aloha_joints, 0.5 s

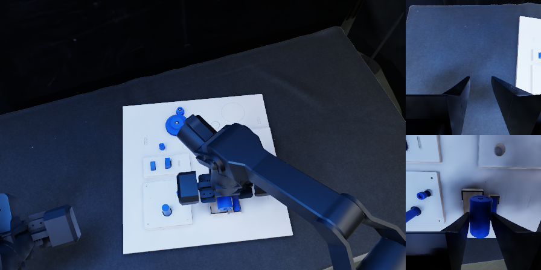R joints 25 113 88 -65 0 36, 334 -94 62, 0 0 -100, -19 -98 0, 29. L joints 4 80 63 -39 2 3, 362 267 157, 56 0 -83, 0 -100 0, 32. Camera 150 11 771, 42 -14 -90, -30 -95 0
[0.065, 1.399, 1.108, -0.679, 0.037, 0.055, 0.37, 0.439, 1.970, 1.528, -1.131, 0.002, 0.629, 0.33]

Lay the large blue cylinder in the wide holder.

[0.065, 1.399, 1.108, -0.679, 0.037, 0.055, 0.37, 0.459, 2.003, 1.556, -1.123, -0.008, 0.653, 0.26]
